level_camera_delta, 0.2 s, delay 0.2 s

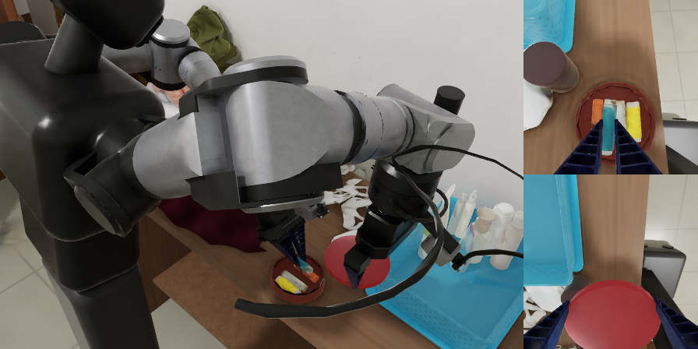R 182 625 519, -1 100 0, -68 -1 -74, 95. L 75 732 626, 41 82 -40, -70 0 -72, 15. Camera 790, 0 64 77, 100 0 0

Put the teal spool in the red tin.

R500500500500500500485 L505520497500498500485
